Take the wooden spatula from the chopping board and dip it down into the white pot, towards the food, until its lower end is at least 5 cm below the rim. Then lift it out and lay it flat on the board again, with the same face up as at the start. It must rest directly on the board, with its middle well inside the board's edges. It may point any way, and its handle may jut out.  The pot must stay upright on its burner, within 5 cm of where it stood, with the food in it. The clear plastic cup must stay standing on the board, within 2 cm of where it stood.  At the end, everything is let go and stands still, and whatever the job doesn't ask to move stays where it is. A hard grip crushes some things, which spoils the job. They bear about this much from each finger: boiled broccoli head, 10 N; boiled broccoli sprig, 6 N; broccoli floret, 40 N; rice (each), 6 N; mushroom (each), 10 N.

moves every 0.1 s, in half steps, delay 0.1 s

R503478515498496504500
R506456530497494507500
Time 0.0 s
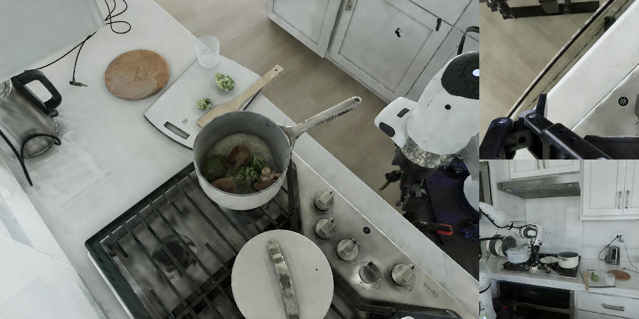C562 R585670318514599502489503401087e690571338

R507420560495486513500
R511388587492482520500
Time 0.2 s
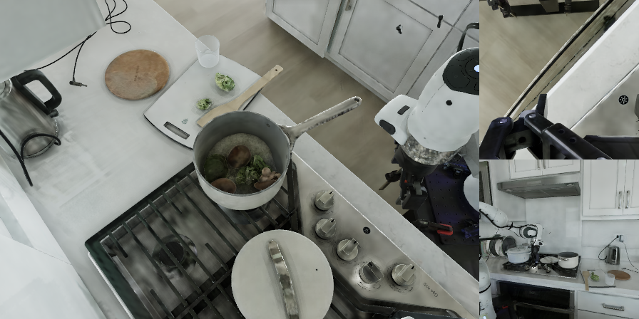C562 R584669320513599501490502400087e691571338

R510374614491476526500
R508372630493474529500
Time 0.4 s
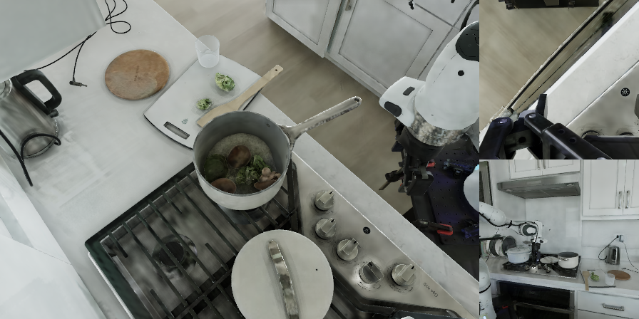C562 R584662325508600499495499400087e696572339

R507396624494474526500
R502420610494476523500
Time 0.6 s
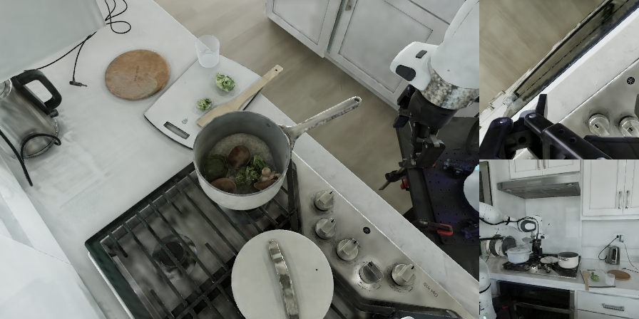C562 R583652334501600496500496400087e703573341

R497438599496478519500
R495458574497482514500
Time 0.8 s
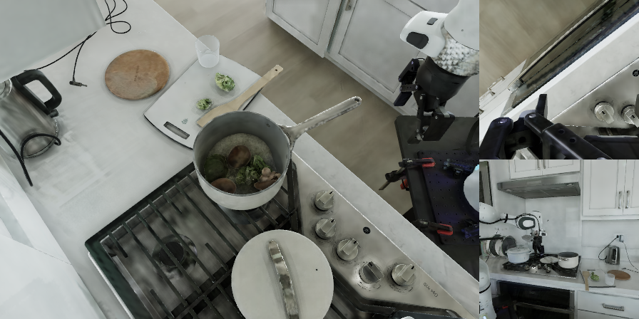C562 R583647342494600493506494400087e707574342

R487466577498482516500
R480468581497480517500
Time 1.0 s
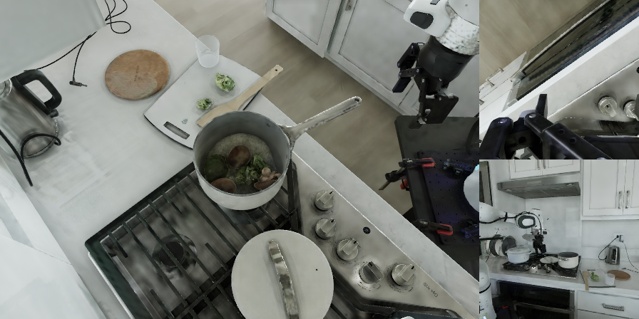C562 R583644348491599491510492401087e709575343

R474468593496480519500
R477472581498484516500
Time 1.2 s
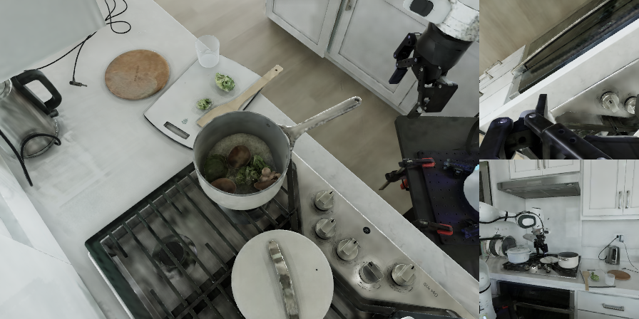C562 R581642353488599489515491402087e709575344

R473476581498484518500
R466482581498482518500
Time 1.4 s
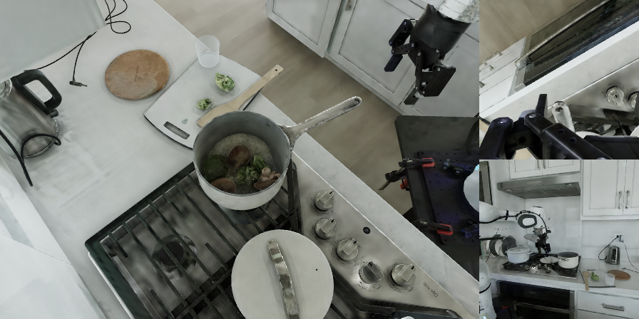C562 R580640359484598487519490402087e709575345

R458484591497480521500
R462488576497482517500
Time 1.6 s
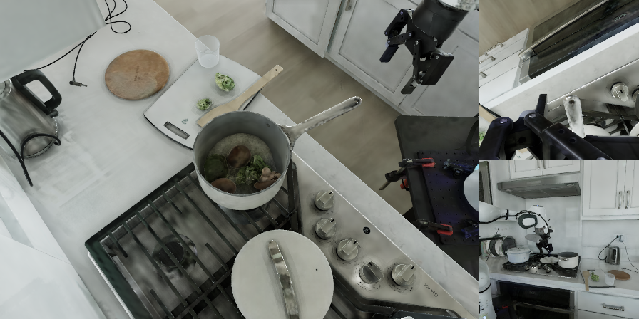C562 R578639365480597486523491403087e709575346

R457494573494482516500
R451498570491480518500
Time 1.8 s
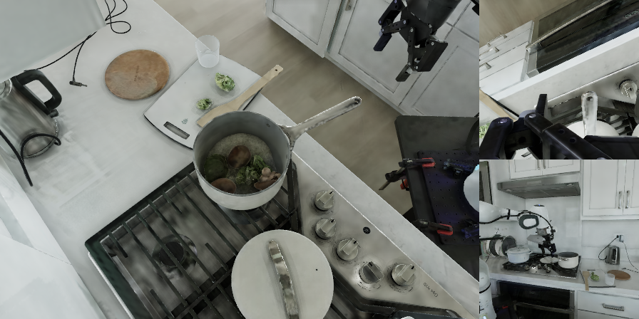C562 R577639371477596485527492404087e708575347

R444502577490478521500
R449502564492482517500
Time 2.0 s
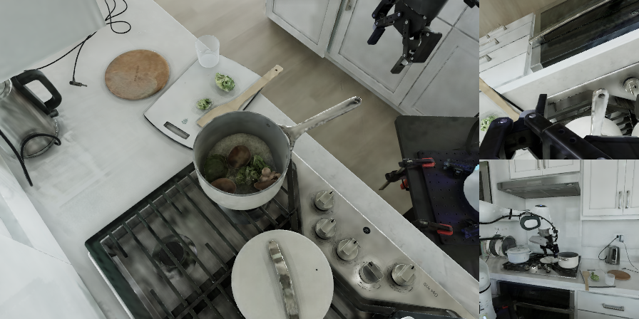C562 R574639376474595482532491406087e706575349

R446506566492482517500
R440510565494482519500
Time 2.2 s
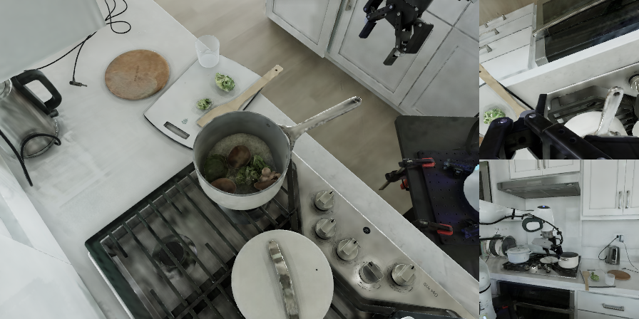C562 R572640382471593479536491407087e703574351

R434514574493480522500
R445512564494484516500
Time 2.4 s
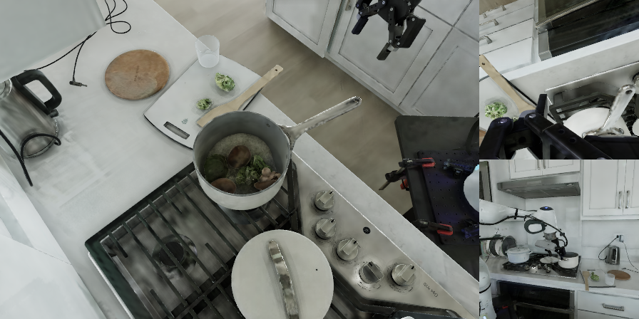C562 R569641386467592476540491409087e699573352

R443518565494484516492
R437522564495484518492
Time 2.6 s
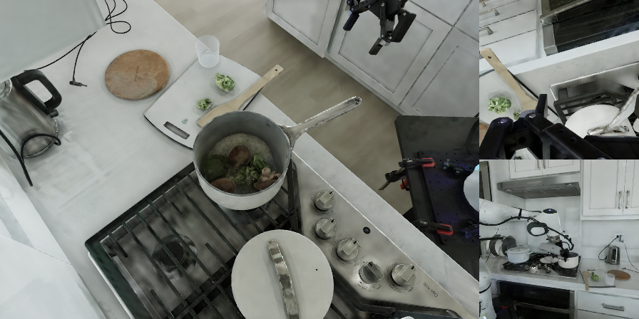C562 R566643391465590473544490411085e695573354

R430528572495482521494
R441526562497486517500
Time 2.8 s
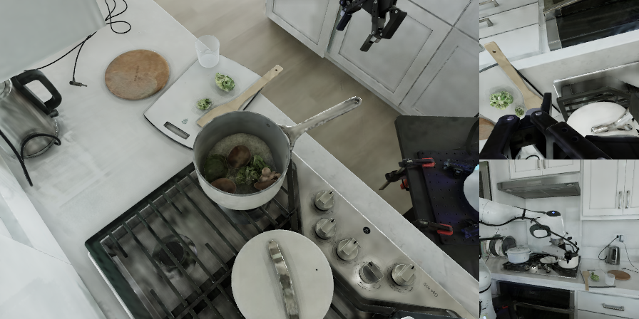C562 R563645395462587470548490413078e690572355

R439532563498486516492
R436536563498484516492
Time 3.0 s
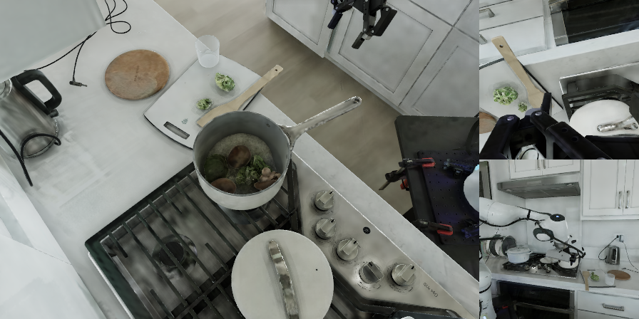C562 R559648400460585467551491414077e684572356

R431542566498482518495
R442536557499484513500
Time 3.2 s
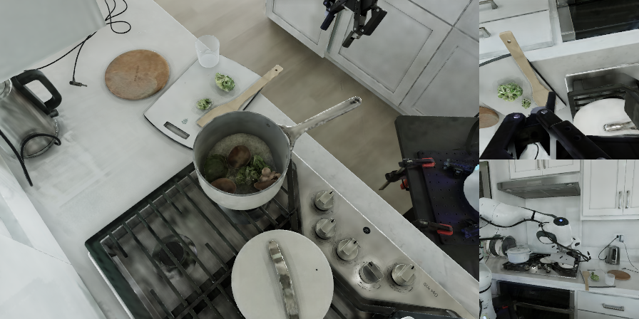C562 R556651403457583464554492416070e677572356

R442544557501484512493
R438548552501484512493
